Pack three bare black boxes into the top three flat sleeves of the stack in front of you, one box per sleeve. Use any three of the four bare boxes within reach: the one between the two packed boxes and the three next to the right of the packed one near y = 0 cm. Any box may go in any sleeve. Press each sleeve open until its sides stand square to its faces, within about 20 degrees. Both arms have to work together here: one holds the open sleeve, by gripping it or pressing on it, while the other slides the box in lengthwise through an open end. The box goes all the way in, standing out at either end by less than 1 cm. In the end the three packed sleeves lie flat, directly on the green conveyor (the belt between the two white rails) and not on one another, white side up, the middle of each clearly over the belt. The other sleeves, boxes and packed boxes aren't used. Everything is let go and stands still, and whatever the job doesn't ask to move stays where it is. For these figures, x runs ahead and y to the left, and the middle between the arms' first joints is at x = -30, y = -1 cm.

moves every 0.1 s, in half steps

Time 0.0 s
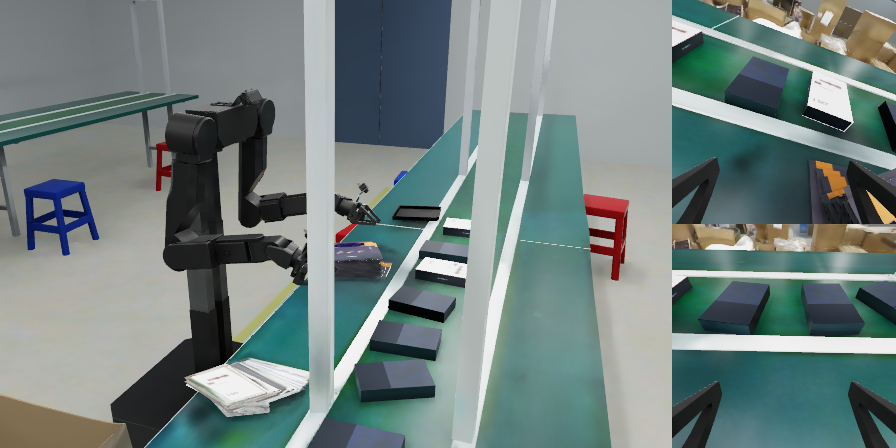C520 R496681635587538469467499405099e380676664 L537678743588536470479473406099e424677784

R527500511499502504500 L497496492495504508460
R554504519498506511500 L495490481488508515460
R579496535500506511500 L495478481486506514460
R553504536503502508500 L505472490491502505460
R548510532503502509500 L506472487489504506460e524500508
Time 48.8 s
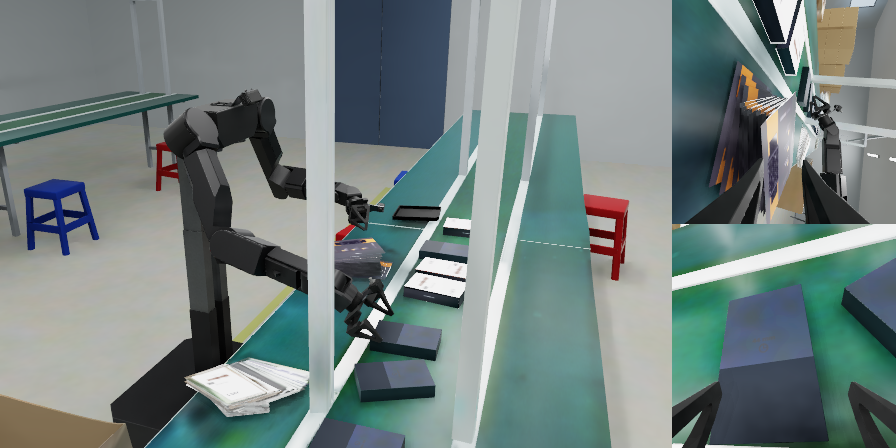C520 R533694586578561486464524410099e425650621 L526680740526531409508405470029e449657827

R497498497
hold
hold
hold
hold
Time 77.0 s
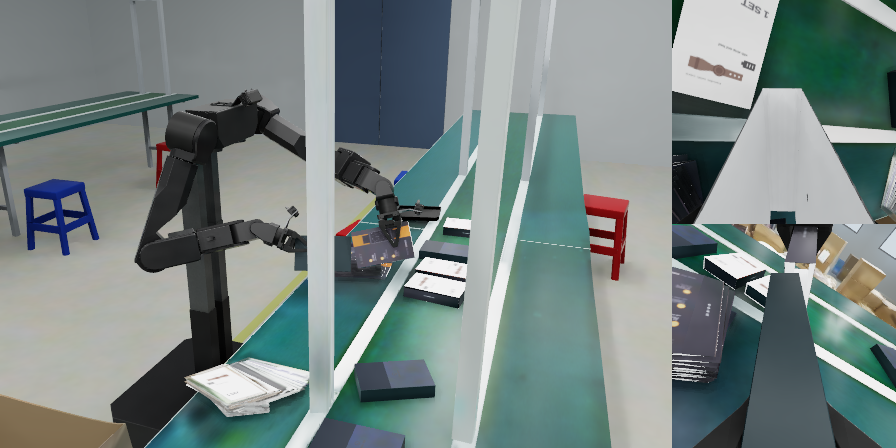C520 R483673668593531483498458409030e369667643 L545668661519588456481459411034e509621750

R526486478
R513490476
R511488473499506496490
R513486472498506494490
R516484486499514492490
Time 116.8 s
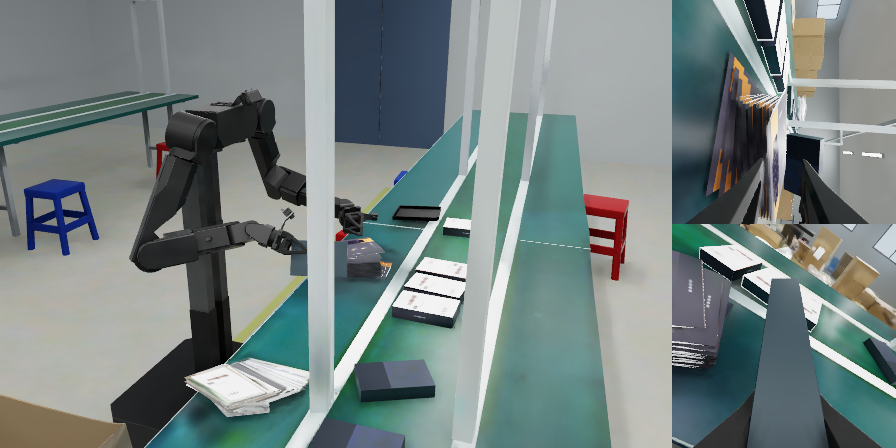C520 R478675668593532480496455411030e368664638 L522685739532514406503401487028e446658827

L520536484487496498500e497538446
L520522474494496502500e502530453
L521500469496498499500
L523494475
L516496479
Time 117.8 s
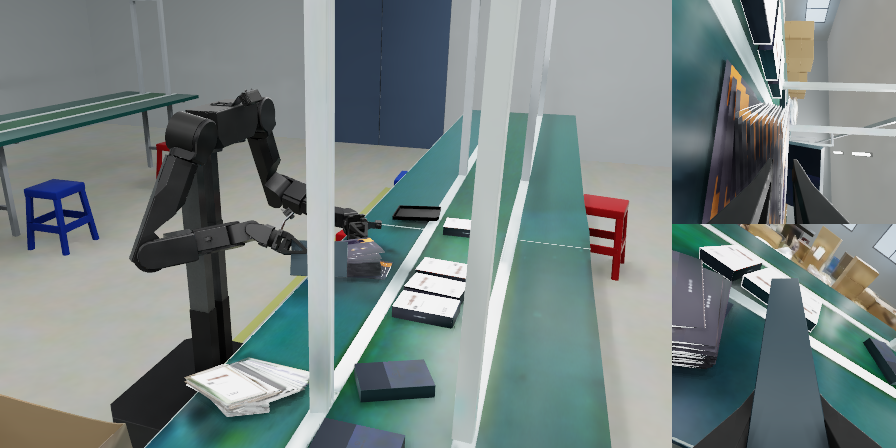C520 R478675668593532480496455411030e368664638 L526689733533507406502400494008e447664817

L502502493500500500485
L501502491
L500504494
L501504496
L499504498
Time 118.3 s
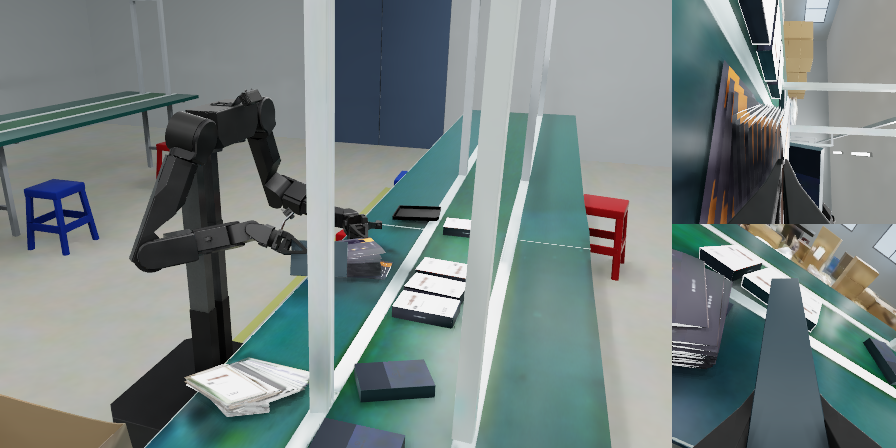C520 R478675668593532480496455411030e368664638 L527689732533506406502400494001e448664817

hold
L498498501
L497492499
L498462501
L498432501
L517396513509504495499e515474535
L533374526519508495499e536458547
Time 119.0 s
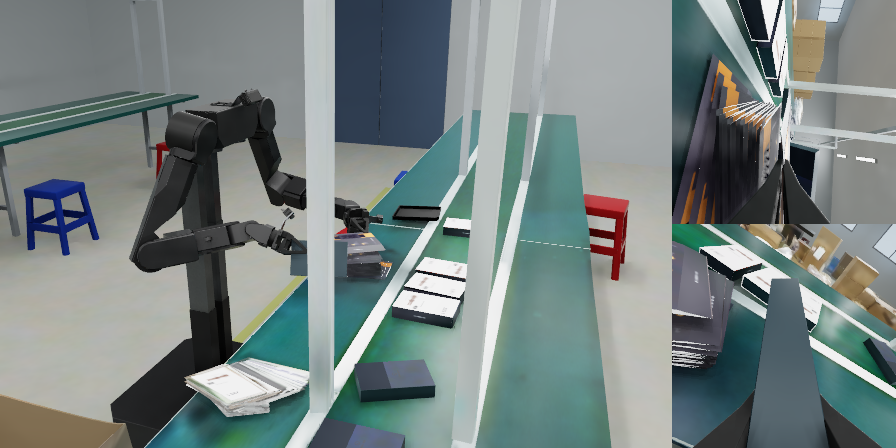C520 R478675668593532480496455411030e368664638 L527682732531516406510401486001e450661821

L550362537526508490499
L562350535529510485499
L555376533529512487499
L545406530533512492499
L541438530537512497499
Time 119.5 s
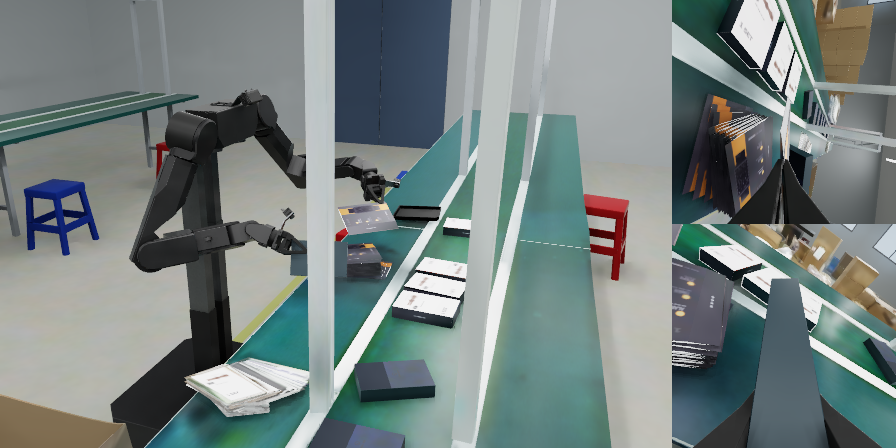C520 R478675668593532480496455411030e368664638 L541658741524543413506410457001e469644830

L540444528537514495499e572426512
L543452531537512497499e570426506
L543458531536510500499
L543474536540508500499
L540480534540506500499
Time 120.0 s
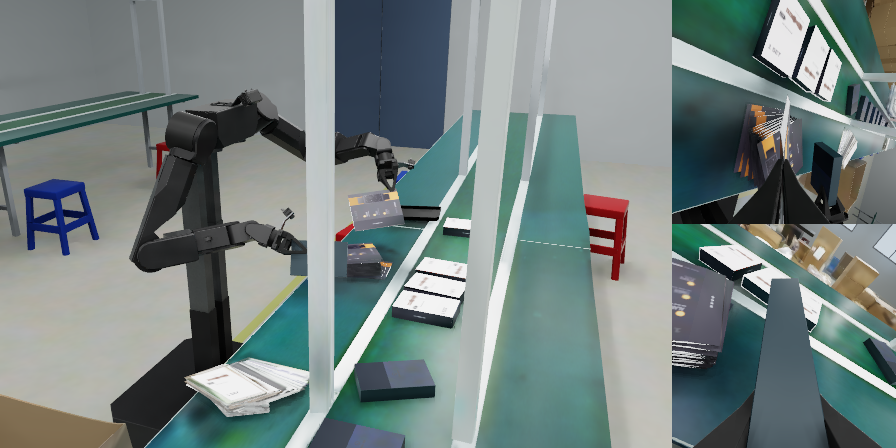C520 R478675668593532480496455411030e368664638 L549650747516569429500428431001e485628830

L528494526537508503499
L523502522537510502499
L518516519539508503499
L514522516539508503499
L508530505537508503499
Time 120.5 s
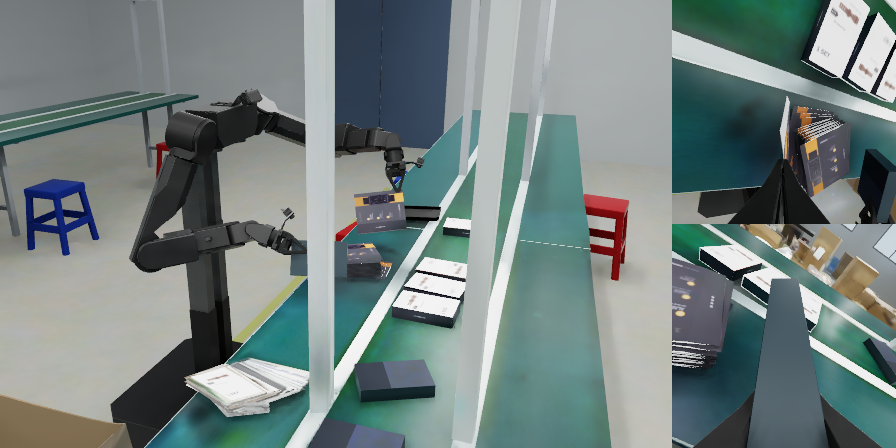C520 R478675668593532480496455411030e368664638 L555653752510590457495457410001e497614826

L501538497536510504499
L494546489536512506499e541458455
L495550491538510505499e542456451
L499542496537510502499
L497538492529508504499
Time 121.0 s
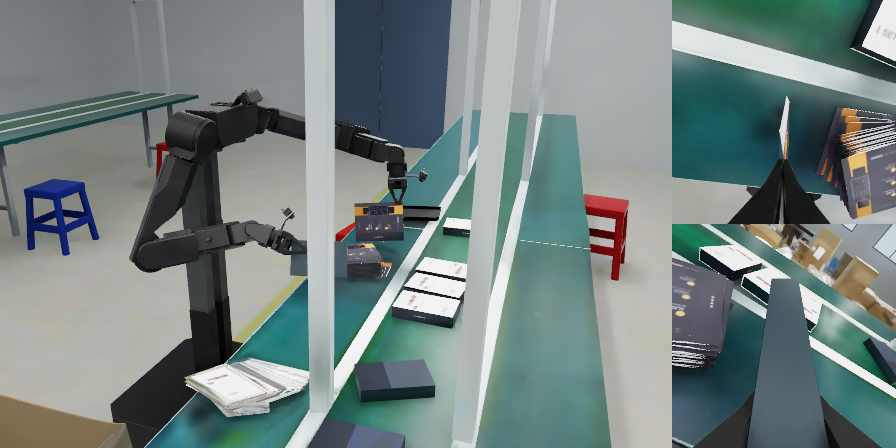C520 R478675668593532480496455411030e368664638 L555665751505600491488492401001e507606814

L494534496523506504499
L501514497511502502499e517470477
L499508498509502501499e516464479
L506504506514504497499
L499512498513504502499
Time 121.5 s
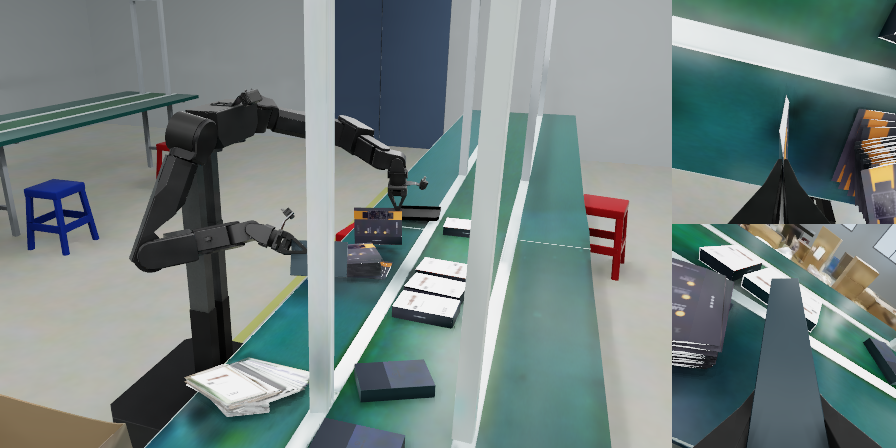C520 R478675668593532480496455411030e368664638 L555670751503600504485505401001e511601807

L495518493511504502499
L498514494509504501499
L499508498509502501499e514472474
L500506500509502501499e514468474
L504498501508504499499
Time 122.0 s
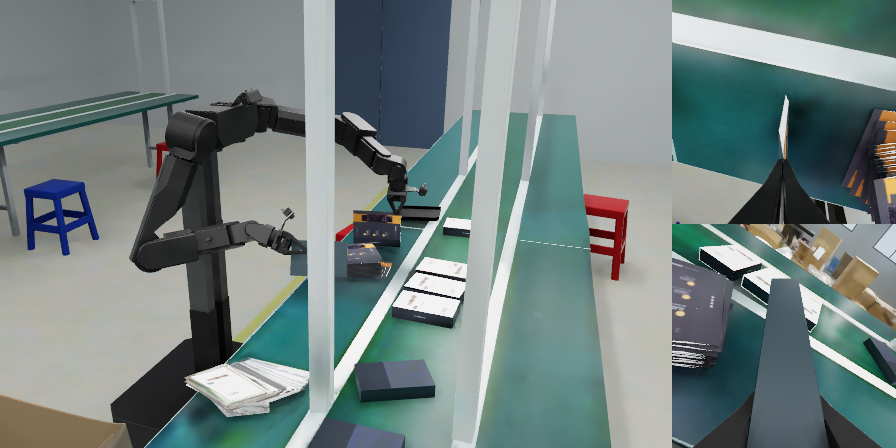C520 R478675668593532480496455411030e368664638 L554673750502599513483513402001e514598801

hold
L496502501
L496502499
L496502499
L496502499
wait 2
L497510499
L498520501
L497518499
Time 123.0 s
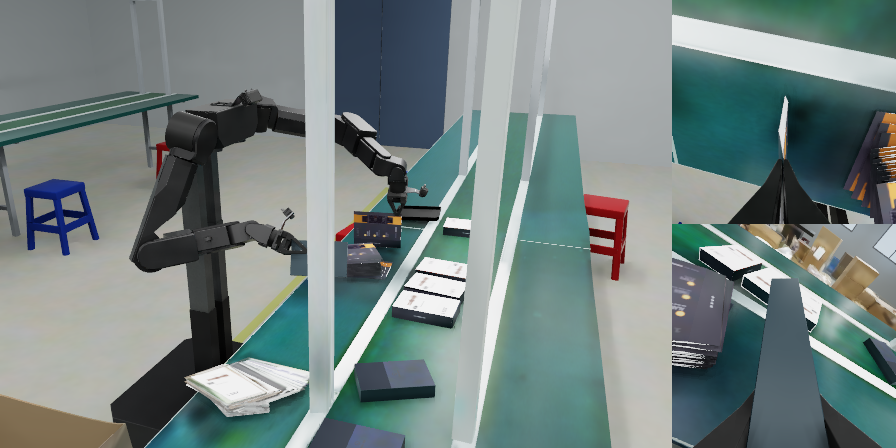C520 R478675668593532480496455411030e368664638 L555674750503599514482514403001e514598800

L497510499
L499516504498498501524
L499522509498498501524
L493528522497498503533e497502514
L494518525492498503518e492498526
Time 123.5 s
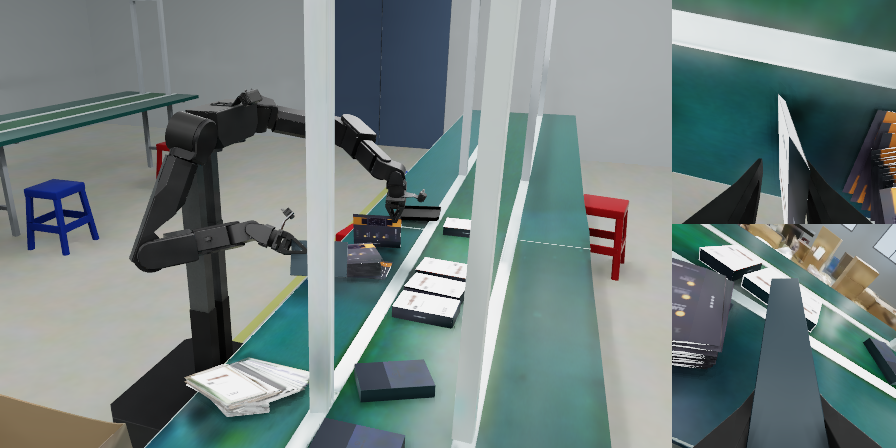C520 R478675668593532480496455411030e368664638 L553679751501599511481511402034e513600801

L493518539488498502509
L483524534478496504500
L464534517477498506500
L456538503477500506500
L461532491476500504500
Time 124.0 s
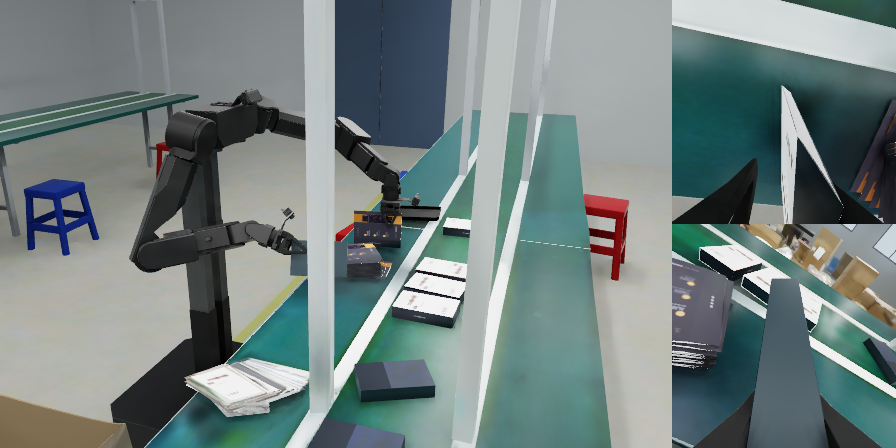C520 R478675668593532480496455411030e368664638 L548686756498600494483494402039e508605812

L468530493478500504500
L478526497486500503500
L485522501492498501500
L487528500
L488534507
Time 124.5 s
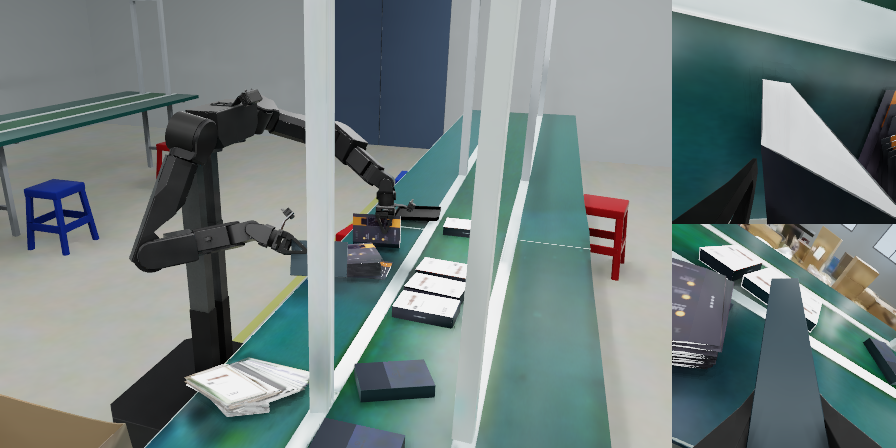C520 R478675668593532480496455411030e368664638 L544692754498599485482485403039e505610815

L491534505
L498532505
L499528498
L499524496
L499514496499498503493
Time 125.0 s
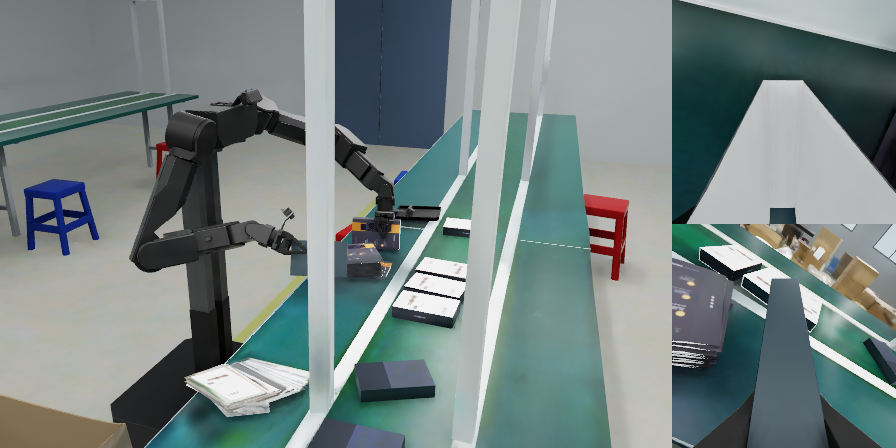C520 R478675668593532480496455411030e368664638 L544697754498599484482484403038e504612815

L499512496501498502493
L497512497501498502494
L497512499
L497500499
L496488499
L497446497500500500507
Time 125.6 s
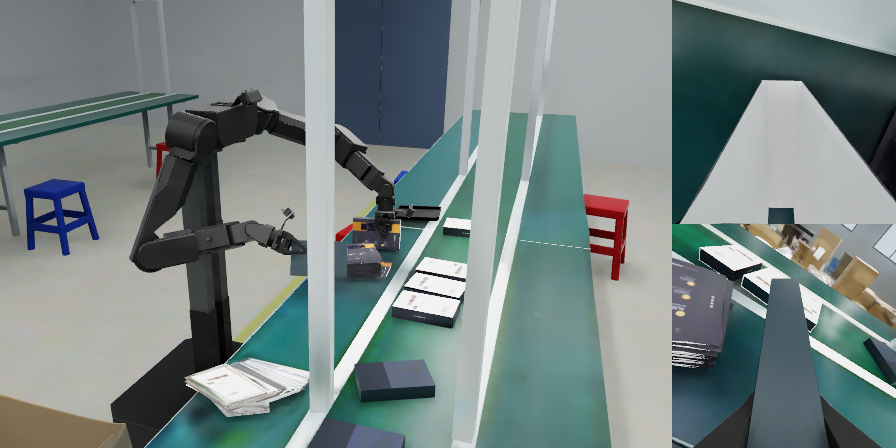C520 R478675668593532480496455411030e368664638 L543696755497599485484485403035e505611814

L499406498
L531392468491502493500
L555406440488500490500
L542442421489500493500
L533456416489500493500
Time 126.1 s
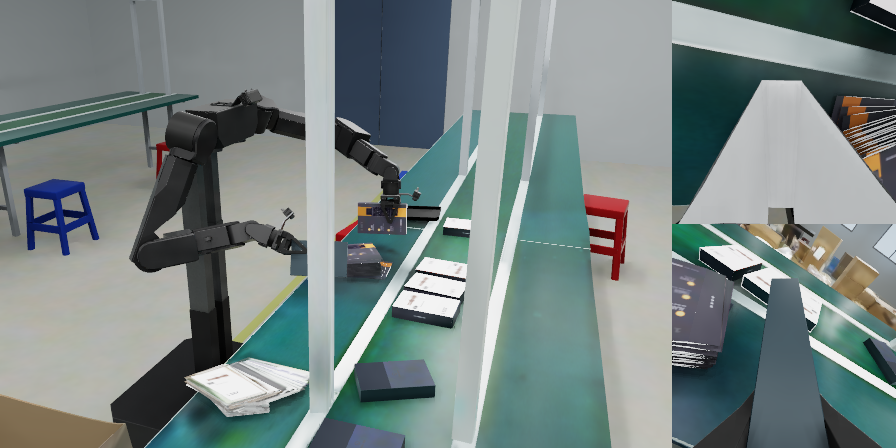C520 R478675668593532480496455411030e368664638 L549678744500598481482481403035e508605812

L529460428490498495500e517508458
L526466431492496495500e515512459
L520474425491496493500
L511482417492500495500
L511480417492500495500
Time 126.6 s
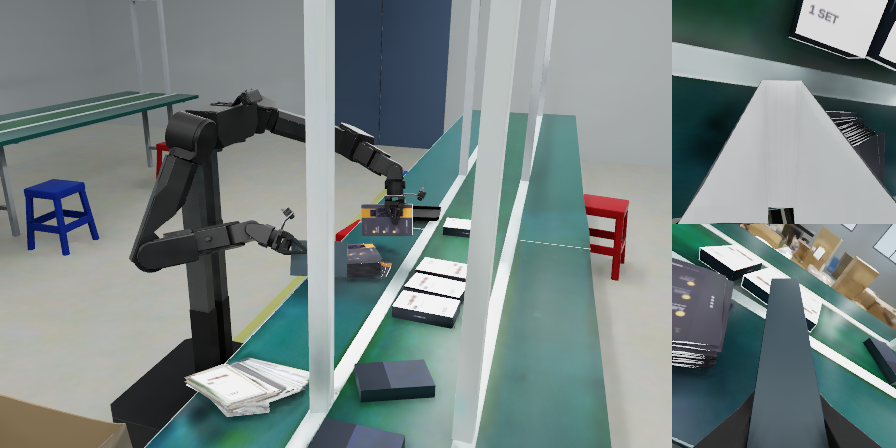C520 R478675668593532480496455411030e368664638 L551674727503597475482476404035e512608800

L514478421491498493500
L514476422491498493500
L514478421491498493500
L514478421491498493500
L512478421490498495500
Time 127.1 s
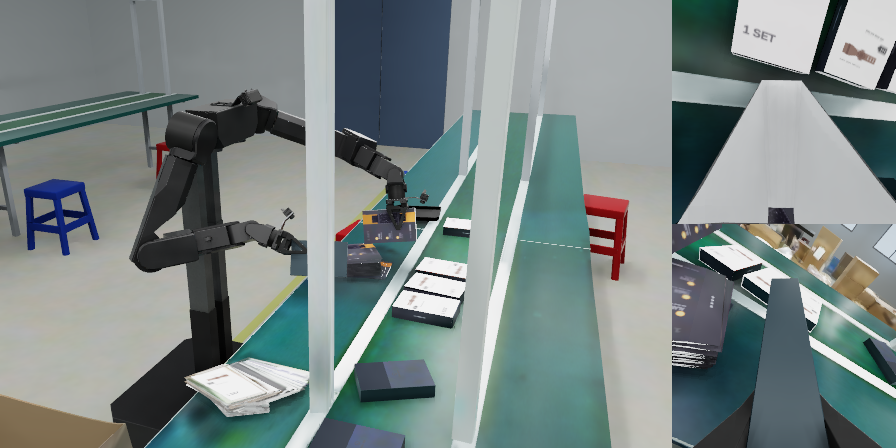C520 R478675668593532480496455411030e368664638 L552672708507595470481471406035e514610787

L512478421492496495500
L512478421491496493500
L509478418491498493500e500514441
L504482422492498495500
L493490422489496500500
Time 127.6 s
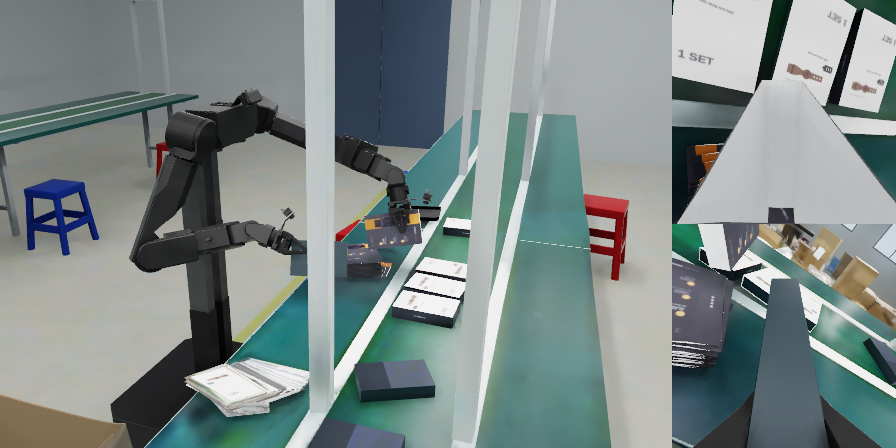C520 R478675668593532480496455411030e368664638 L553668689513592464481467408035e515613772

L490496425490496497500
L484498427492498496500
L477504430493498498500
L478504433493498498500
L484502457
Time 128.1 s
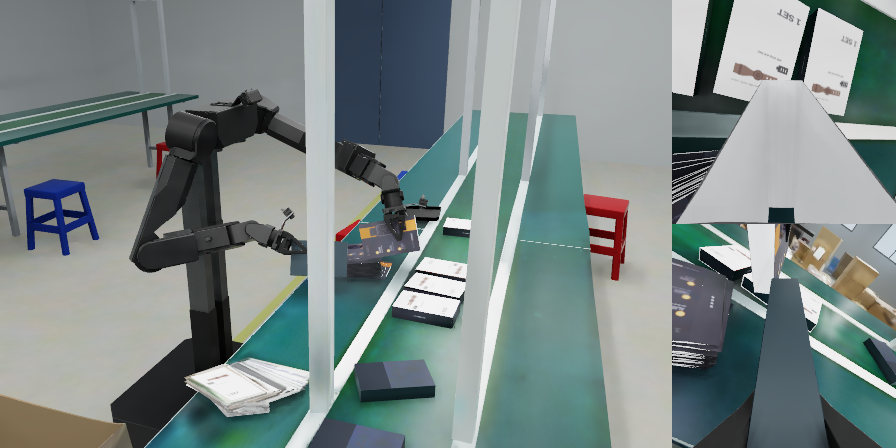C520 R478675668593532480496455411030e368664638 L548667672516590459480462410034e513615760

L490502467496498499500
L494502470495496498500
L489504470
L484502468
L493500475496498499500
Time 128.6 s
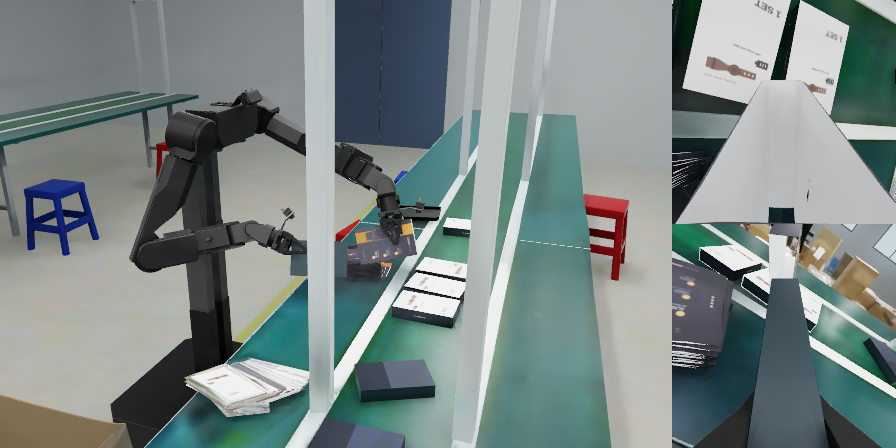C520 R478675668593532480496455411030e368664638 L546668665517589457480461410034e511617754

L498498484
L498502488
L495502485
L493500481
L494500483497498499500
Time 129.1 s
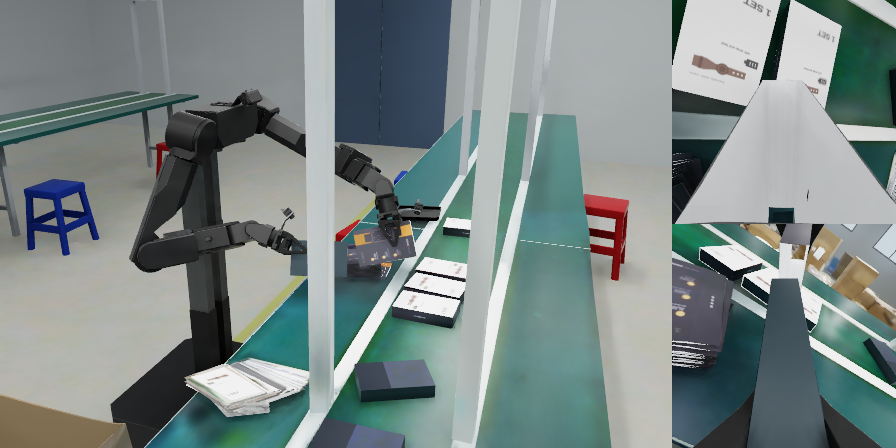C520 R478675668593532480496455411030e368664638 L545668661519588456480460411034e510617751

L498500490
L499502496
hold
hold
hold
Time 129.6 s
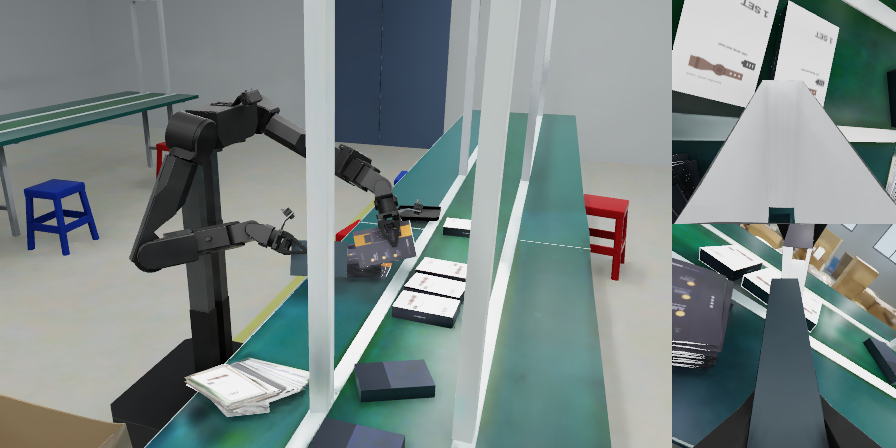C520 R478675668593532480496455411030e368664638 L544668661519588456481459411034e510618751

hold
hold
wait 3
R498492501504500494490
R494486502507498489490
R513488500505498496490
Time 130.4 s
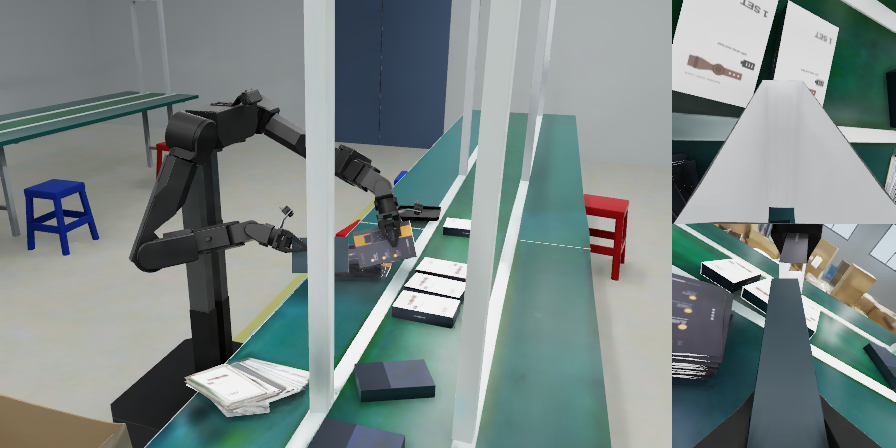C520 R479673669594528482495458409030e369664638 L544668661519587456481459411034e510618750

R531492497
R542482493
R542482491
R524494491
R512494487
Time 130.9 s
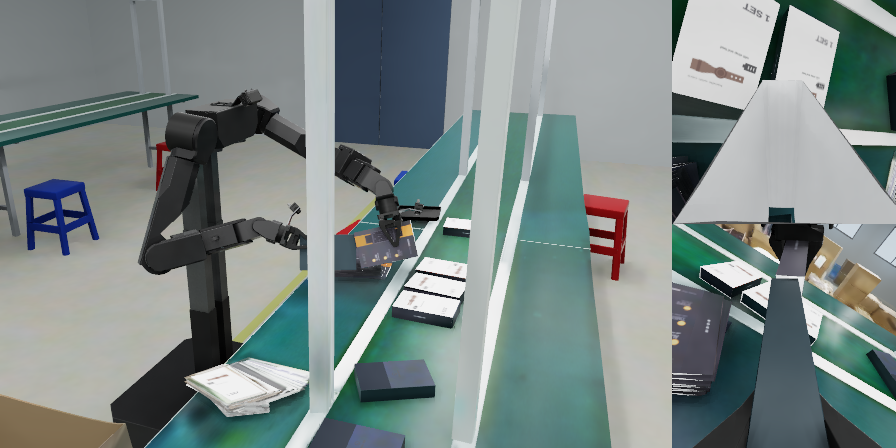C520 R485670668594529483497458409030e375665637 L545668661521587456482459411034e510618750

R509492484501506497490 L495500498
R510490481501508496490 L495500498
R514490497502514493490 L497500497
R517490513503518490490
R517494528509518488490
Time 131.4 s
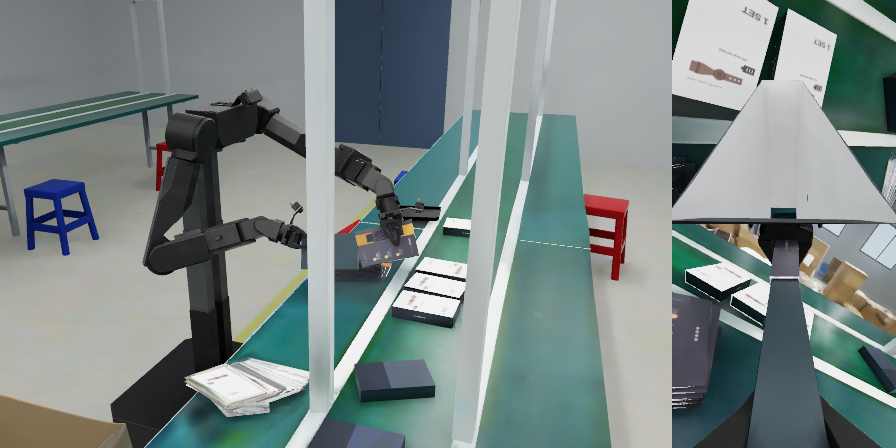C520 R486669668593526475487459410030e376668642 L546667660521587455482458411034e510618750

R511496530507514489490 L494506502
R510498522503504484490 L494508502
R511500513501494480490 L494508502
R511512502498492482490 L496508501
R512512498495492481490 L496508501
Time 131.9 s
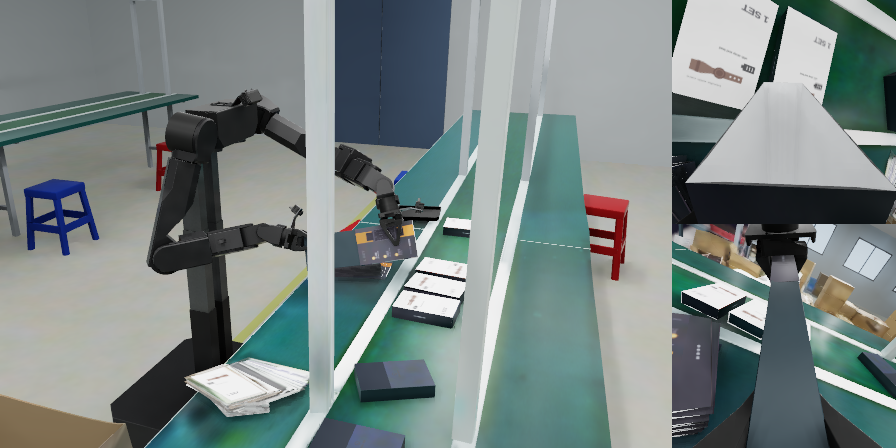C520 R489671670596512475481462409030e376671648 L546667660520587455482458411034e510618750

R519512495496492482490 L497508503
R524510496495492487490 L496508501
R523504494497496491490 L497508503
R521498494498498494490 L499504503
R521496499 L496504501
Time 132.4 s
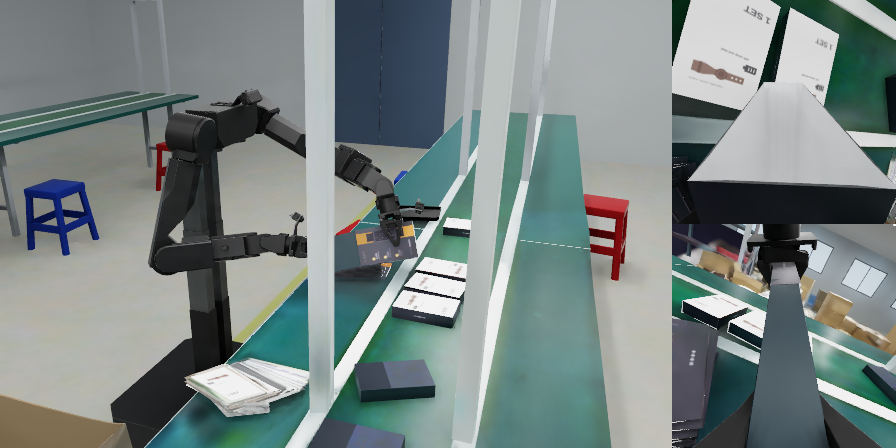C520 R492673669598504478481462409030e378670646 L546667661521587456482459411034e510618750

R523494498 L496504501
R523494498 L496502501
R523494498
R523492498
R516494498
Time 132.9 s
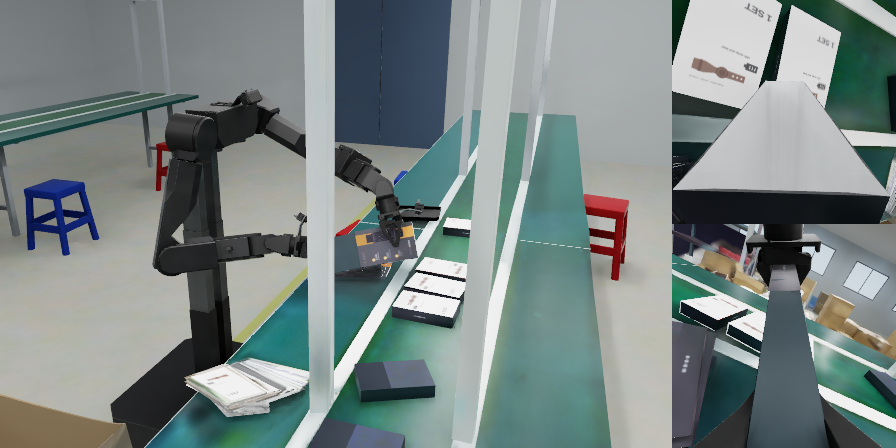C520 R496673668598504480483461410030e381671645 L545668661520588456482459410034e510618750

R511494500
R509494501
R509494501
R509494501
R509494501
R507494502
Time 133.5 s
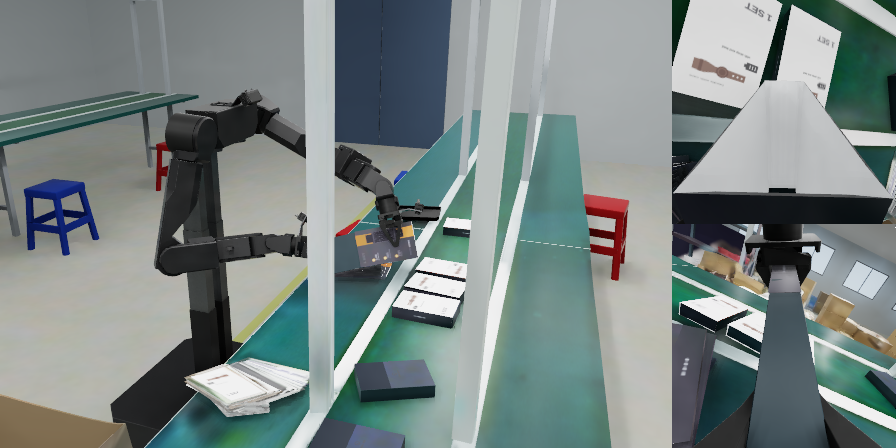C520 R497673668598504479482461409030e382671645 L545668661520588456482459410034e510618750

R504494499
R504494499
R504496499
R502496499
R502496499
hold
R529490498
R557482494
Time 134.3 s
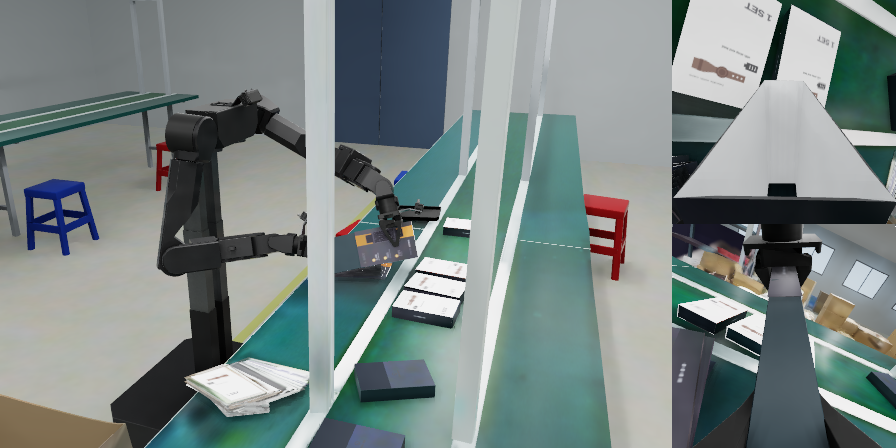C520 R498673668598504479482462409030e383671646 L545668661520587456482459411034e510618751

R553482494
R549488493 L502500499500500500490
R555492493
R549494493 L504502501
R520502497501502502527
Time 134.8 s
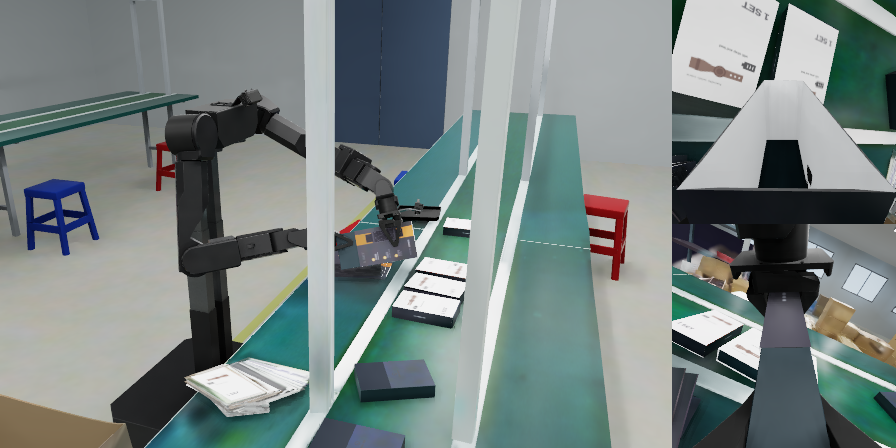C520 R514667667598502479482462409031e398672646 L545668661520587455482459411034e510618751

R499510498501502502527
R499510498499500503523
R496518499500500506505 L502496499
R518518496499500509500 L504496499
R542514493499500509500
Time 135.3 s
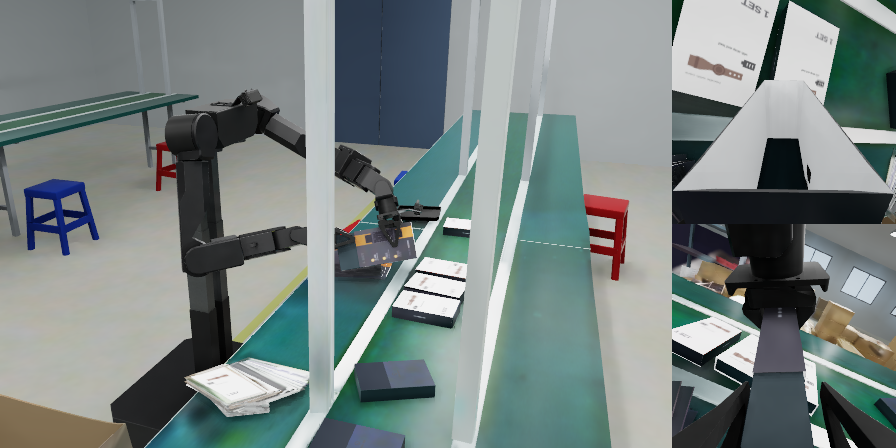C520 R517663667598499480481463409054e401672646 L545668661519587456482459411034e510618750

R560508489500502506500
R559520487499502509500
R548528487498502511500
R541530485500502511500
R528532488500502511500
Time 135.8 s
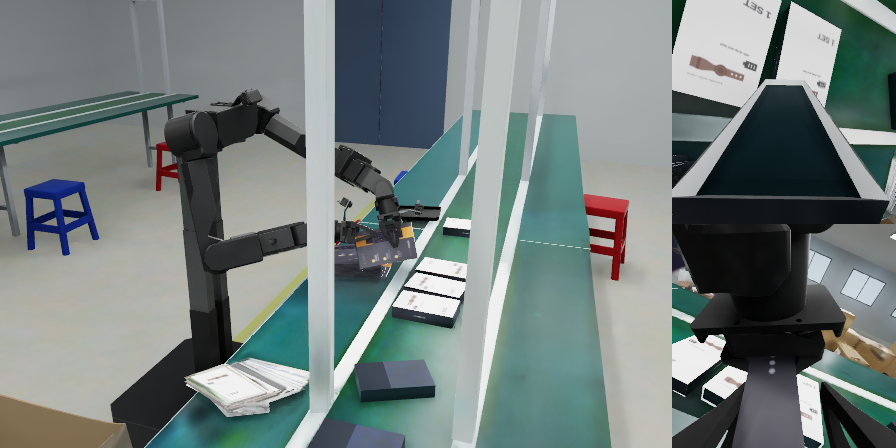C520 R531659665598499480481463409054e414670647 L545669661520588456482459410034e510618750

R517536489498502511500
R509532488499502509460 L495496498
R504530488499504509460 L492496495
R499528479498506507460 L490498495498504501504
R497530480496504508467 L488502496499504503490
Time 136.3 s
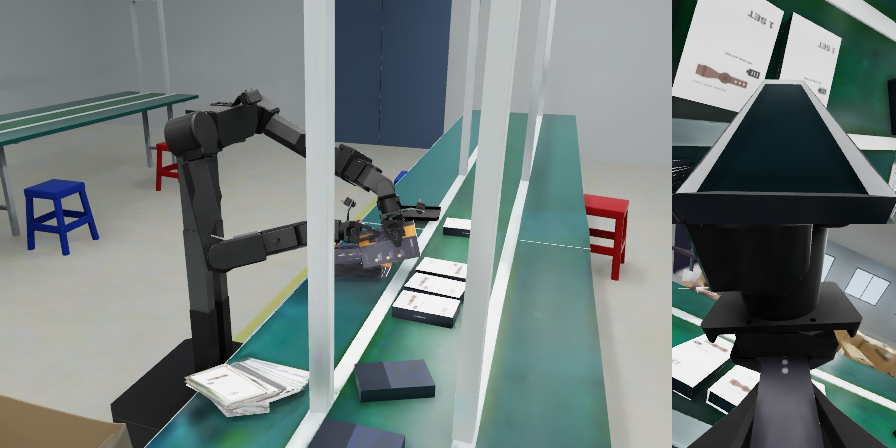C520 R533660667598500481483464408034e416670648 L547668661522587456483460410034e510618750

R496530478497504510467 L487502498
R496530478497504510467 L487502498
R495530481496504508490 L489502498
R493530479496504508490 L489502498499502503504
R489532481497504510490 L489502498499502503527
R486534479497504510490 L486502497499504503527
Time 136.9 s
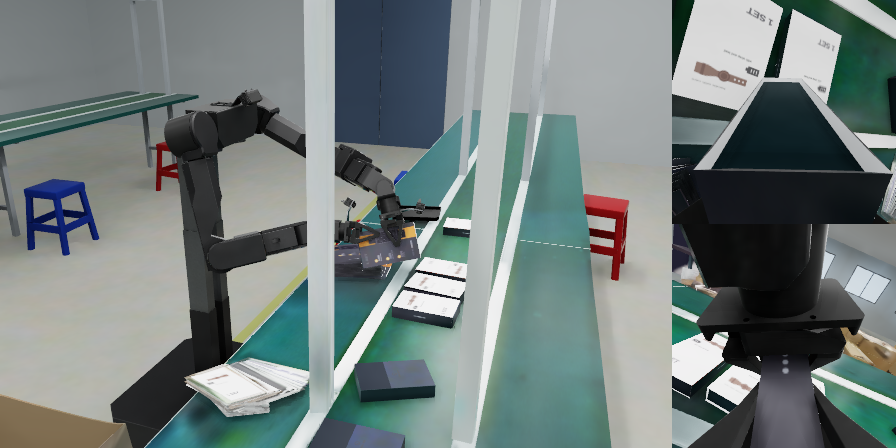C520 R533661666598501480482464409034e416670648 L546668661520587456482459410050e510617751

R486532484496504508490 L487484505498502501517
R486530486496502508490 L490468519
R487532488496502508490 L491444529
R487532488498502507490 L497432539
R487532488498502507490 L503428533
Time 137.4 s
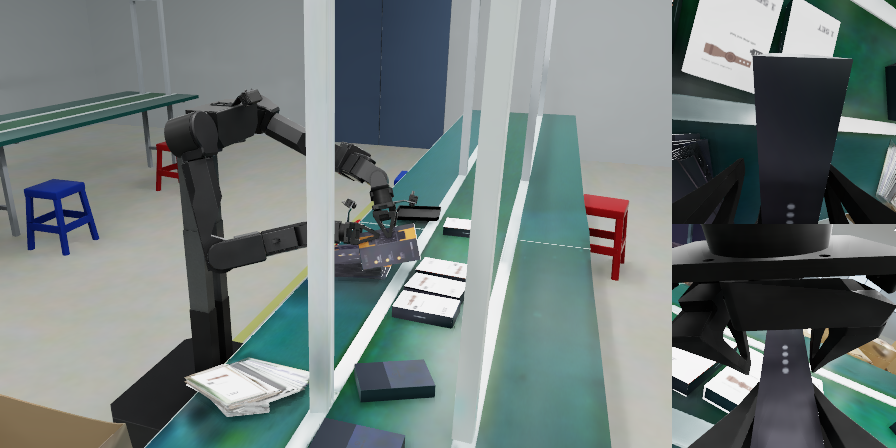C520 R533661666598501480482463409034e416670648 L541662665518589457483460410059e512617755

R490534474513500506490 L501426525496502495500
R495530462529498504490 L494432525
R497514456528500501490 L505456549494498496540
R500504464525500499490 L514478569492496495540
R501504472523500500490 L517500588493494498526
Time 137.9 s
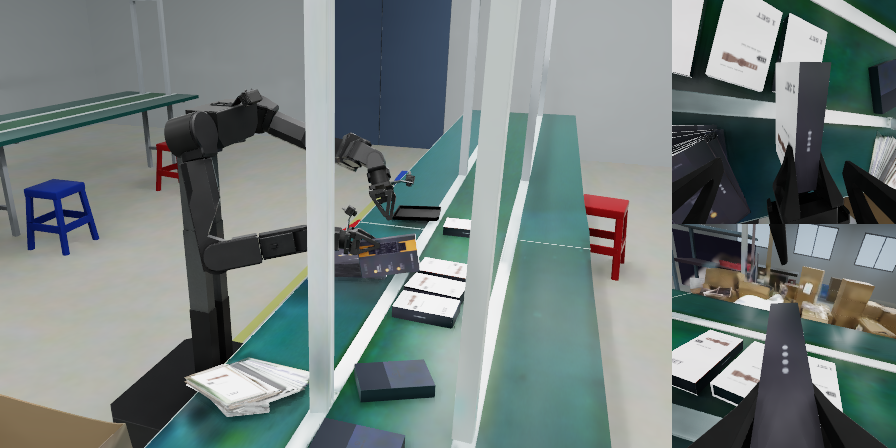C520 R533665659598508482484486402034e413670647 L540650676520586453481457412095e514613767

R498500484512500498490 L508512559496496501507
R498500482514500497490 L504508552494496500500
R500506481521498499490 L503498556490498497500
R500506470523500500490 L510502581490496497500
R499506479513500502490 L515508565497492499500
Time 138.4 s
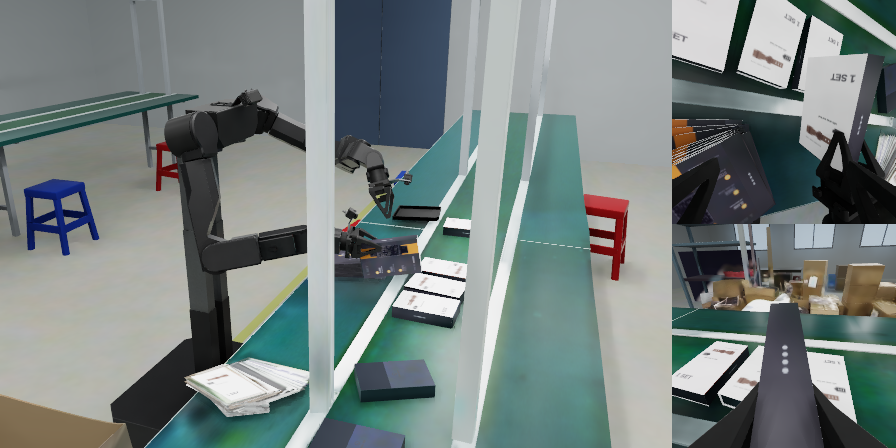C520 R534665654598509485484504401034e412670647 L540653691521584450483453413098e512619783

R499508479513500500490 L509502554496496499500
R502512476521498499490 L503496554491500499500
R502512463523500500490 L510504586493494498500
R501510472511502502490 L514512569497492499500
R501508472511502500490 L507504555495496498500
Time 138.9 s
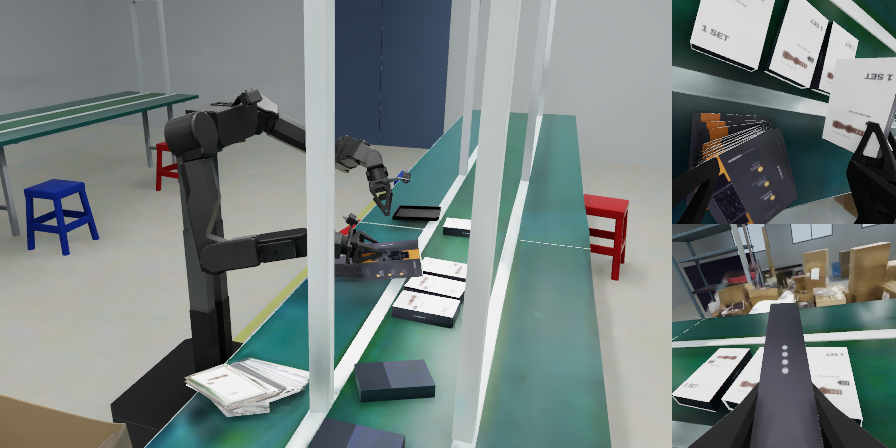C520 R534666650599510487486520403034e411670646 L541655704521582447484449415098e508622798

R504508471521500499490 L503496554490498497500
R505508460523500500490 L512504585493494498500
R504504471513502500490 L516510569497492499500
R504506469511502500490 L510504558497494497500
R506508468521500499490 L503498556492498496500
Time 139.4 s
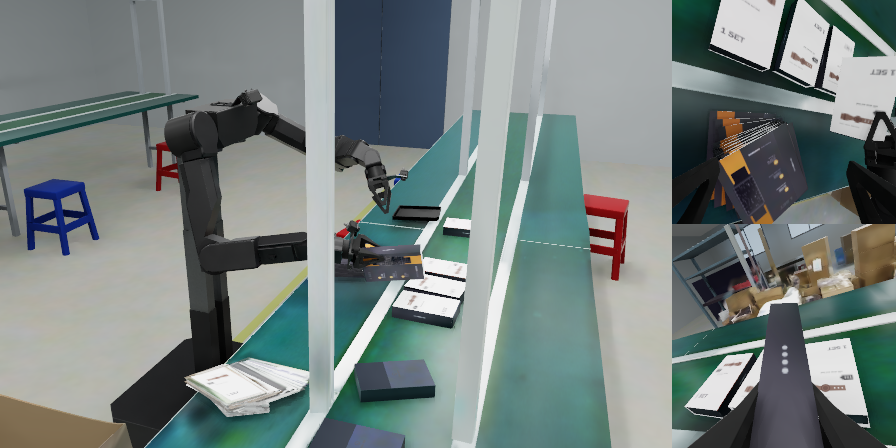C520 R535668644599511490487538408034e411670646 L540656715522578441483444419098e502624810

R508510457523502498490 L508506586493494498500
R505508466513502500490 L516508569497490499500e465506551
R507512461517500500490 L511500530501494497500e485506516
R509514450532500499490 L503490497
R511518426534504500490 L505490496
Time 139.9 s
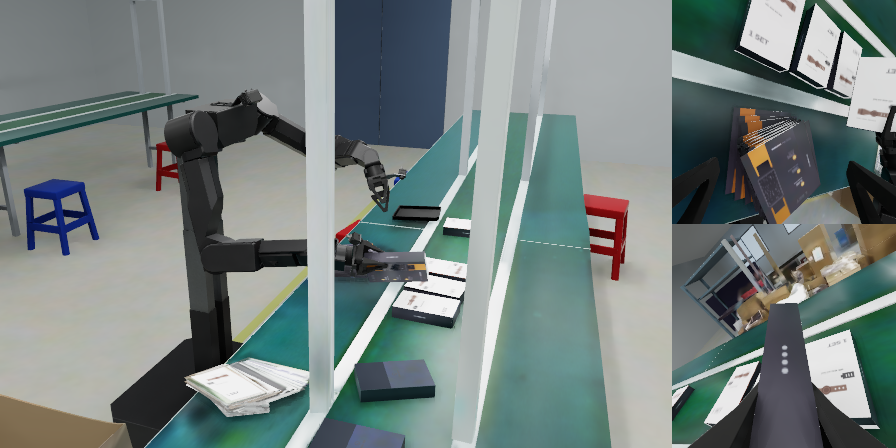C520 R537669638599511493488556418034e412669645 L541658725524577441486443419098e496625819

R508522423536504500490 L507490502
R508528429536504500490 L510492503
R507530431535506502490 L507494502
R508530435537506502490 L505496502
R510528439538506499490 L503498503
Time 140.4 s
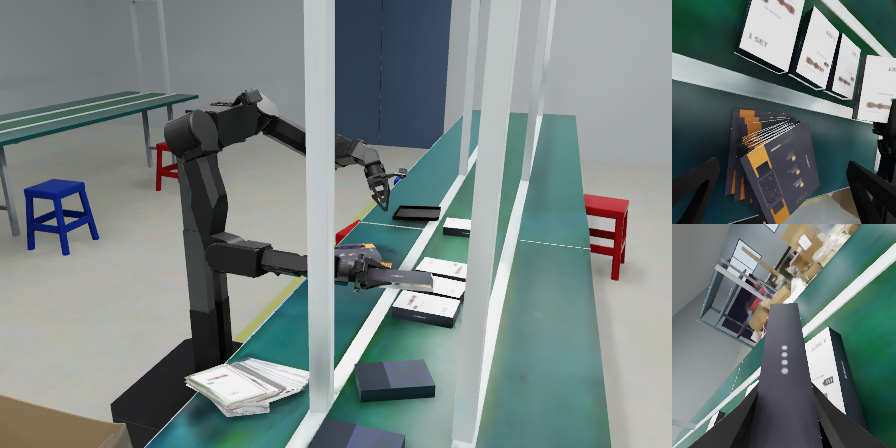C520 R539674622599512494487581443034e416667642 L542657725524577441486443419098e496625819

R511530441536506500490
R510532445536506500490
R509536450538506499490
R508536452538508499490
R506526470522506503490
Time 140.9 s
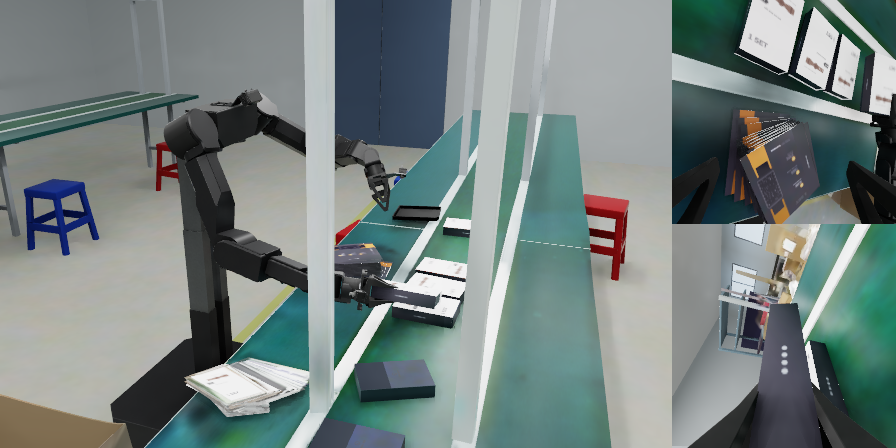C520 R541681606599512491486596475034e423664640 L542657725524577441486443419098e496625819

R508520480520504501490
R508518482525502497490
R511516477525504497490
R507514489515502499490
R505514496513502500490
